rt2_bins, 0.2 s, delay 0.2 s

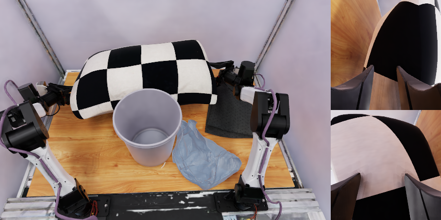R 562 -233 180, 78 59 -19, -30 9 -95, 65. L 492 404 131, 83 -49 -27, 25 -12 96, 32. Camera -147 0 868, 57 -2 -82, -3 -100 1

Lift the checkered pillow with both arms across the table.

0 123 119 133 129 125 122 70 150 108 137 128 123 113 161
